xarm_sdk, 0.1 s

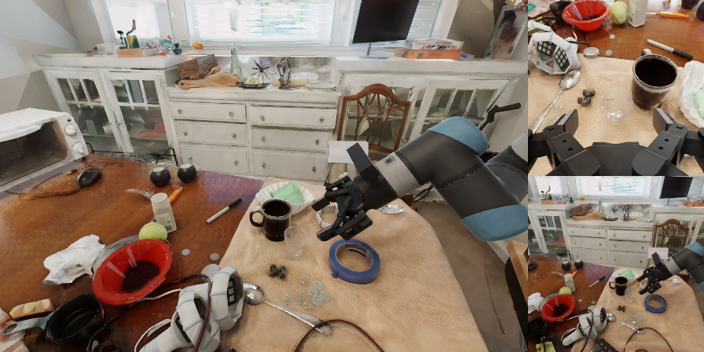R 539 64 107, 65 34 -68, 46 -89 0, 85. Camera 437 448 451, 45 -73 -52, -85 -52 -1
arm.set_servo_cartesian([539.4, 63.6, 107.5, -179.9, -47.4, 27.5])
arm.set_gripper_position(848)

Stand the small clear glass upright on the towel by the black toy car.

arm.set_servo_cartesian([539.1, 63.3, 110.9, -180.1, -47.5, 27.7])
arm.set_gripper_position(849)
